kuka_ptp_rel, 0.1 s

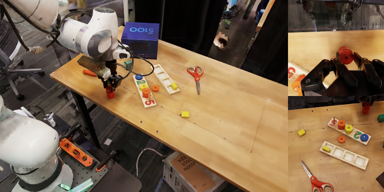R joints 20 -9 -7 -150 1 135 8, 389 91 58, -12 -1 -99, -7 100 0, 36. Camera 20 -427 698, 50 43 -75, 65 -76 0

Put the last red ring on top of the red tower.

GRIP(0.0)
